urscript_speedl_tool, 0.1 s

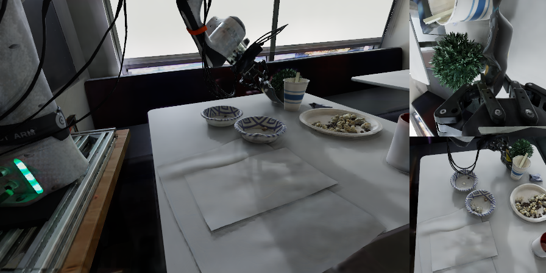R 250 218 890, 68 73 5, -73 68 -5, 37. Camera 287, -3 46 89, 100 6 0

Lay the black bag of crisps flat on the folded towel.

speedl(in_tool([0.000, -0.006, -0.116, 0.00, 0.00, 0.00]), a=5)
rq_move(146)
